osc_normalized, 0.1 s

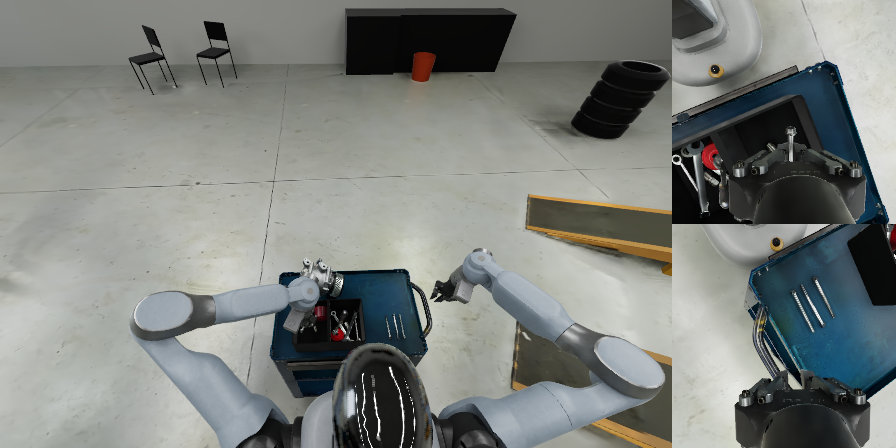R 452 -328 166, 15 19 -97, 46 85 24, 17. L 373 177 137, 8 8 -99, 37 92 11, 7. Camera -44 59 1158, 68 -1 -74, -2 -100 -1

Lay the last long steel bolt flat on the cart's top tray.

[0.000, 0.000, 0.000, 0.000, 0.000, 0.000, 0.65, 0.001, -0.115, 0.001, -0.023, -0.006, 0.032, 1.00]
